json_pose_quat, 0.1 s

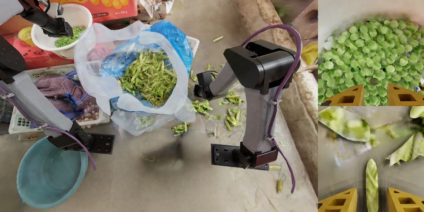R 355 -208 18, 46 -5 -89, -11 -99 0, 28. L 489 491 281, 42 6 -90, 15 -99 0, 20. Camera 25 -16 737, 28 7 -96, 9 -99 -5
{"right": {"position": [0.355, -0.208, 0.018], "rotation": [0.013, 0.970, -0.052, 0.236], "gripper": 0.028}, "left": {"position": [0.489, 0.491, 0.281], "rotation": [0.016, -0.973, -0.073, -0.217], "gripper": 0.020}}

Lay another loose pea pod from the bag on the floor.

{"right": {"position": [0.350, -0.215, 0.063], "rotation": [0.017, 0.969, -0.054, 0.241]}, "left": {"position": [0.485, 0.499, 0.303], "rotation": [0.018, -0.973, -0.084, -0.216]}}
